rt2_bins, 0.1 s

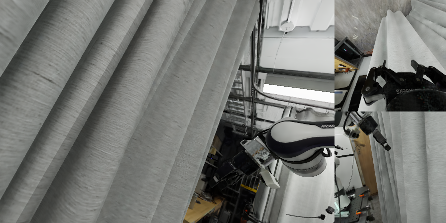R 410 -192 423, 51 -3 -86, 5 100 0, 88. Camera 200 439 474, 66 -72 20, -73 -55 41

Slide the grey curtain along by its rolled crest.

0 131 118 134 128 119 128 0
